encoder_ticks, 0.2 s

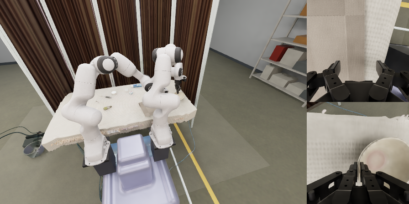R joints -21 31 -15 -113 2 134 9, 457 -597 57, -19 1 -98, -98 -1 19, 5. L joints -34 34 -33 -112 27 139 -46, 251 -312 76, -1 -1 -100, -99 -14 1, 68. Camera -645 -38 874, 76 -19 -62, -25 -97 -1
1804,2400,1882,766,2070,3568,2147,5,1664,2433,1667,769,2354,3630,1525,68

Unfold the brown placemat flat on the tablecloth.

1805,2397,1881,763,2068,3565,2149,0,1652,2453,1678,795,2362,3616,1518,68
